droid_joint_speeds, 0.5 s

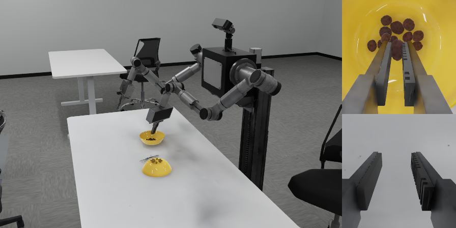R joints 145 -76 -89 -82 12 113 -3, 547 -388 153, 42 0 -91, -1 -100 0, 24. L joints -121 -125 155 -64 -8 87 -11, 401 -124 70, 23 -28 -93, -88 -48 -7, 9. Camera 940 1680 869, -32 -88 -34, -94 34 0

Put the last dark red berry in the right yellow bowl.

[0.00, 0.00, 0.00, 0.00, 0.00, 0.00, 0.00, 0.73, 0.10, -0.03, -0.08, 0.09, 0.13, -0.10, 0.09, 0.95]
